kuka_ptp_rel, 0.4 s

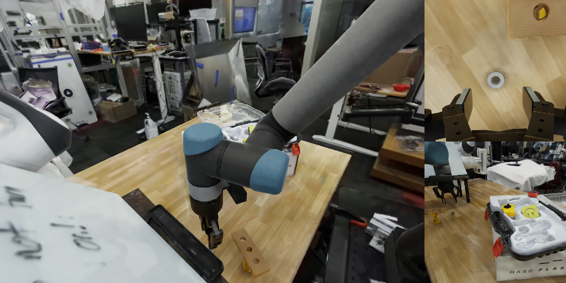R joints -175 -68 123 -145 -90 133, 467 179 87, 0 0 -100, -80 60 0, 48. Camera 265 450 559, 48 -72 -50, -85 -53 -4

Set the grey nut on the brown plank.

PTP_REL {A1 0.11, A2 0.20, A3 -0.12, A4 -0.07, A5 -0.01, A6 -0.45}
GRIP(48.3)
